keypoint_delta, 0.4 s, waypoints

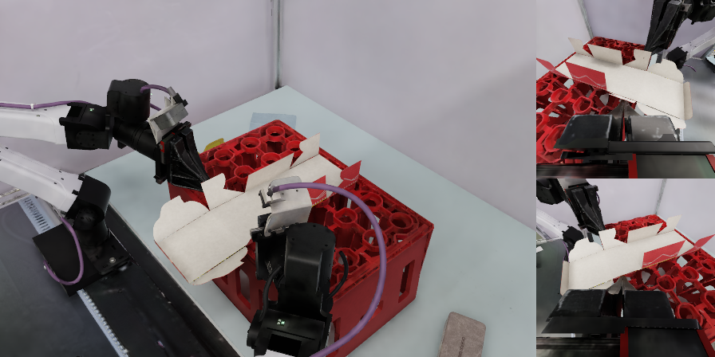R -3 568 525, -31 14 94, 95 2 30, 0. L -102 574 651, 86 15 -49, -50 -1 -87, 0. Camera 817, 0 65 76, 100 -1 0

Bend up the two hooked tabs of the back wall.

R495486511504495503505494502 L510482492504492503503491503
